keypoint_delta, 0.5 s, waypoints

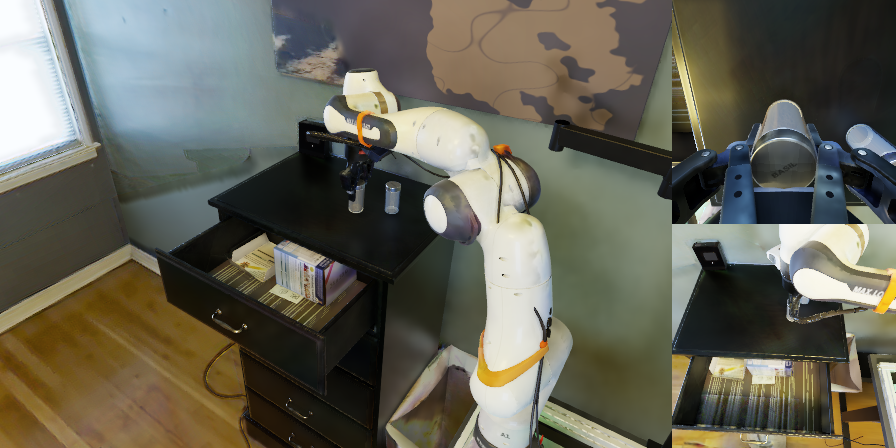R 58 692 1219, -1 100 0, 60 1 80, 44. Camera 791, 0 55 84, 100 0 0

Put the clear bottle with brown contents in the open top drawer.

R417500335526500532478499468
